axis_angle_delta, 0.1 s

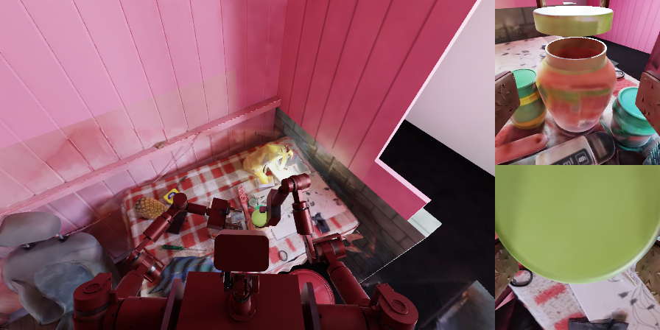R 450 -95 171, 1 21 -98, 100 -4 1, 72. L 456 41 142, -8 -97 -23, -100 8 0, 73. Camera -80 -17 1224, 63 2 -78, 3 -100 0

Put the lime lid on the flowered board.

right position: 0.9 -1.3 0.3; rotation: 0.01 -0.70 0.71 0.6; gripper: 6.5
left position: 0.0 0.0 0.0; rotation: -0.82 -0.09 0.57 0.1; gripper: 7.4
